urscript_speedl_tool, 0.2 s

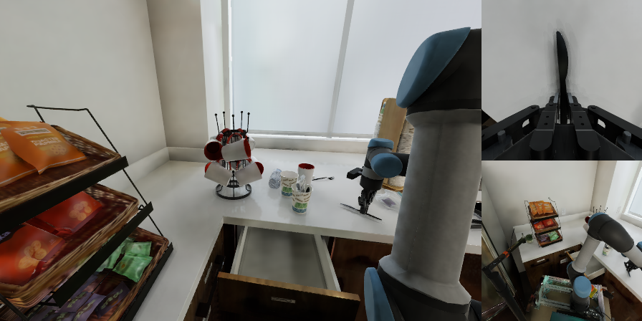R 526 475 697, 0 100 0, 80 0 61, 10. Camera 504, 0 34 94, 100 0 0

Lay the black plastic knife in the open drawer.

speedl(in_tool([-0.010, -0.100, -0.112, 0.01, 0.00, -0.23]), a=5)
rq_move(255)
